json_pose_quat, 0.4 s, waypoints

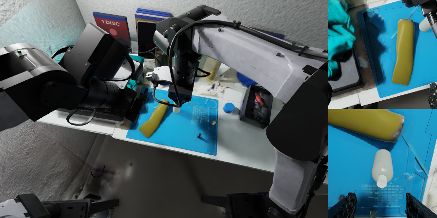R 329 -75 104, -3 -3 -100, 97 -26 -2, 50. L 280 83 173, 42 -24 -87, -50 -87 0, 94. Camera 48 -1 549, 47 -3 -88, -4 -100 2
{"right": {"position": [0.329, -0.075, 0.104], "rotation": [0.001, 0.793, 0.608, -0.020], "gripper": 0.050}, "left": {"position": [0.280, 0.083, 0.173], "rotation": [0.065, 0.936, -0.248, 0.241], "gripper": 0.094}}

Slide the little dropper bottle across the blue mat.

{"right": {"position": [0.330, -0.070, 0.060], "rotation": [0.002, 0.794, 0.608, -0.005], "gripper": 0.047}}
